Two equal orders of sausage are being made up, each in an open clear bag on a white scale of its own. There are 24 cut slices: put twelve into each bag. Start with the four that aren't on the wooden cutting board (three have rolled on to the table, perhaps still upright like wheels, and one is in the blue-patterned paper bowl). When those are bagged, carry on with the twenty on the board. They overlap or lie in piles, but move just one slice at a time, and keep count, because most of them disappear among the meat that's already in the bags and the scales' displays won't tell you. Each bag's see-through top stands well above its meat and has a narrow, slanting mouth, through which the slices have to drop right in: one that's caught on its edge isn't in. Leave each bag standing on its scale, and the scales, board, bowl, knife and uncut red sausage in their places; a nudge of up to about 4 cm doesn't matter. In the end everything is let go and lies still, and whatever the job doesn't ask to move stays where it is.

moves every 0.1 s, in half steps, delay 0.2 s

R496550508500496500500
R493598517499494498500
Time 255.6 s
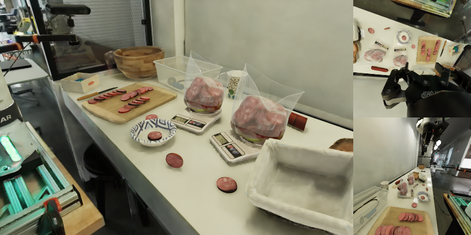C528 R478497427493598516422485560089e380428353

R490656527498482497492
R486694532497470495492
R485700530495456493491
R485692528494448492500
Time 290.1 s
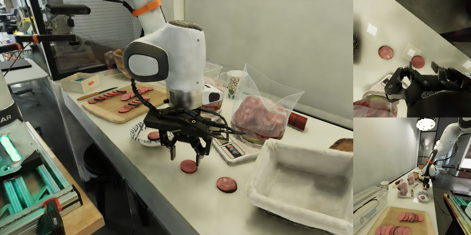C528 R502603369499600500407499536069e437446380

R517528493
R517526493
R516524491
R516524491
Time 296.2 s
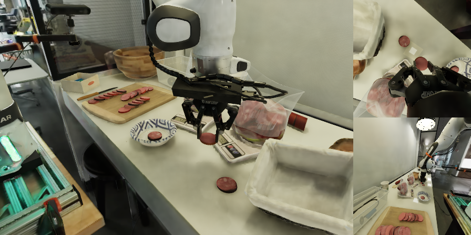C528 R517587372500600500406500535045e432442381

R497496502
R497496502
R497496502
R497496502
R497496502
R498496501
R498498501
R497498500
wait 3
R536472485
R577442470
R627404464
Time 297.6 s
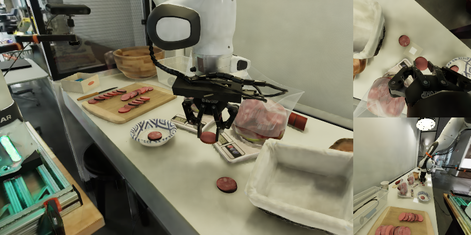C528 R518586372500600500406500535045e432442380

R662380462
R669374486
R665384508
R650406539
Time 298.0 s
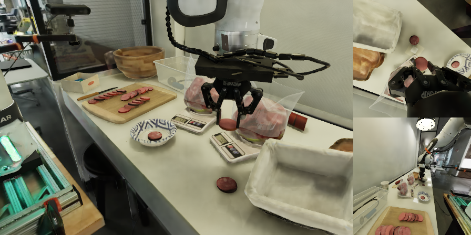C528 R532571368500600502406499535045e432442379

R639424561494498502490
R621452581494498502490
R607472596494498502490
R591504597494498502490
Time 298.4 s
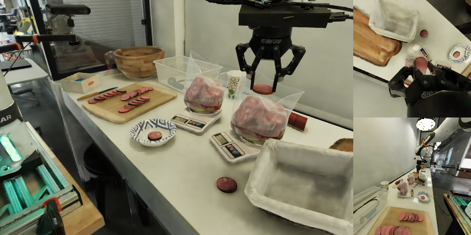C528 R548552372501600503407500536045e435444378

R580526596494498502490
R562554571
R548574547
R532588517
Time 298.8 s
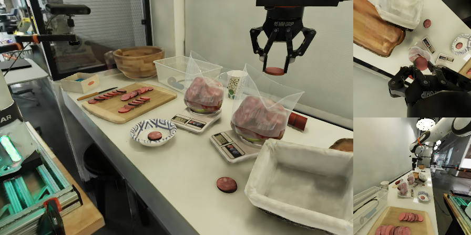C528 R560546386501600502406500535045e442451383

R520594498
R519566496
R520538501
R519522506504498495514
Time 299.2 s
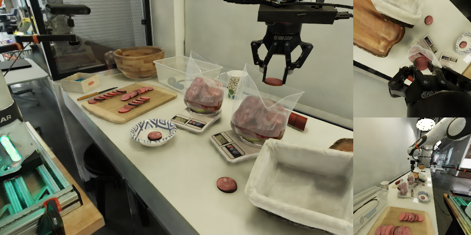C528 R561555388498600499406499535045e446456385

R518514512504498495512
R518514512504496495512
R518514515504496495505
R518516515504496495500
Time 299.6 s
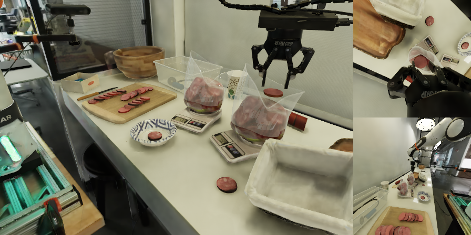C528 R561557387498600498407499536055e447458385

R516516513504496495500
R514516512
R511516509
R508516504
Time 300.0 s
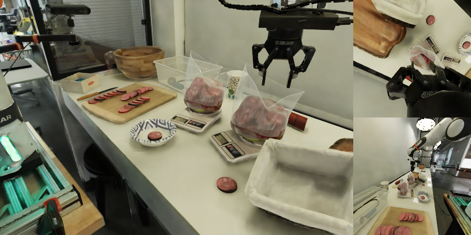C528 R562557388500600499407500536058e447458385

R506512501
R503506500
hold
R502496503
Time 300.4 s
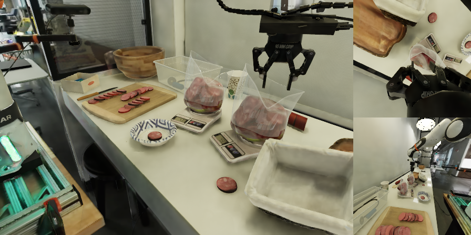C528 R563559389500600500406500535058e448458385

R502494503
R501496502
hold
hold
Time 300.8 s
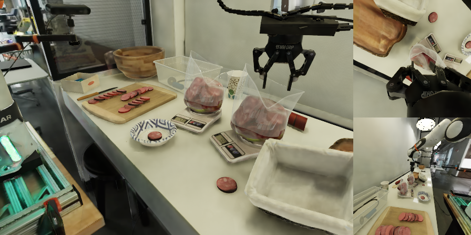C528 R564559389501600500406500534058e448459385

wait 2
R491462491
R483426483
R452432453
R421448423
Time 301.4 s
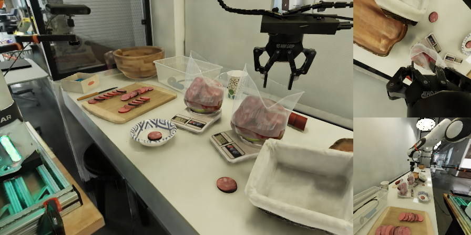C528 R564558389501600500406501534058e447458385

R396492402499524506500
R378532393499548506500
R393558414498568504500
R411572443498578501500
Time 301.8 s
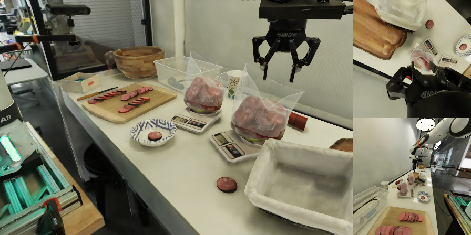C528 R559552380501600501408500539058e443452382

R426568464498582501500
R436560475499584498500
R439552472499586498500
R443546467499586498500
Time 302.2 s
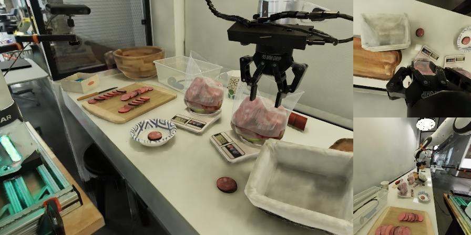C528 R550561370499600500424499565058e440449380

R442546463499586498507
R442546460499586498507
R441552458499588498508
R441556458499588498500
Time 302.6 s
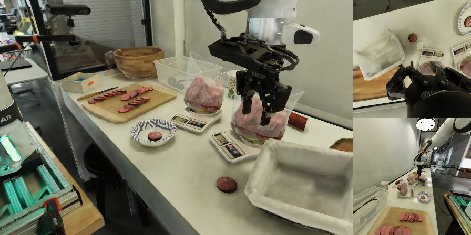C528 R543570365499600501462499592062e439448382

R441564454497586500500
R439570452497586500500
R438584446496586501500
R435594443496586501500
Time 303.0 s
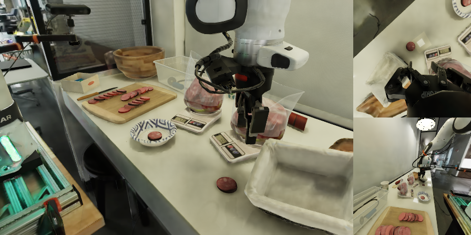C528 R537578359500600502503498600067e440449383

R440598447496574501500
R445596450496562501500
R468556471496540501500
R487518492497524500500
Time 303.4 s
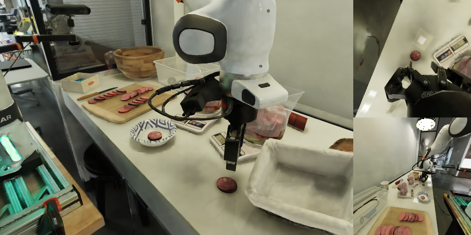C528 R529592352500600502540499591067e443453384

R498494504497514500500
R503484508499510498500
R499484506499508498500
R494488502499506498500
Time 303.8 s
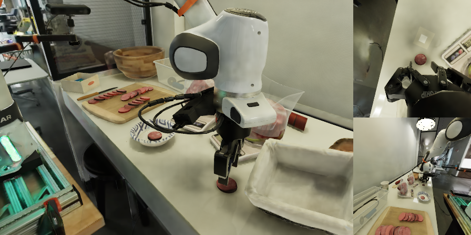C528 R527598350499600500550500586067e446456385

R492490499500506500500
R492490499
R492490499
R490490500
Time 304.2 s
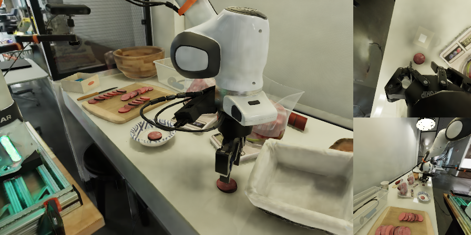C528 R528597350500600500552500586067e446456386

R489492498
R489494498
R489498498
R493500500
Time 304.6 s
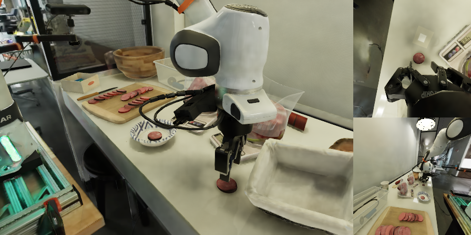C528 R528596350500600501553499585067e445455385

hold
hold
hold
R503500498
